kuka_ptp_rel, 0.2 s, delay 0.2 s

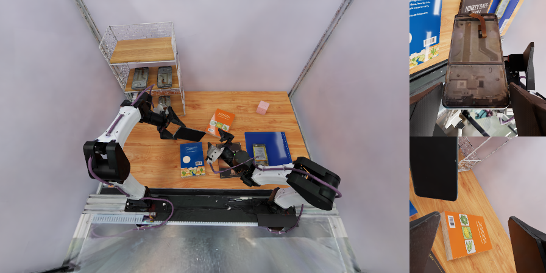R joints 55 84 21 64 12 -47, 279 -21 190, 73 68 4, 44 -51 74, 84. L joints -3 95 81 -63 49 -32, 301 151 213, 10 -76 -64, 36 -57 74, 76. Camera -114 11 864, 51 2 -86, 2 -100 -1

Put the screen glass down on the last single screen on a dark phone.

R: PTP_REL {A1 0.41, A2 0.14, A3 0.30, A4 0.77, A5 0.15, A6 -0.22}
R: GRIP(84.0)
L: PTP_REL {A1 -1.42, A2 -4.12, A3 -0.42, A4 2.42, A5 -6.65, A6 -0.41}
L: GRIP(60.9)
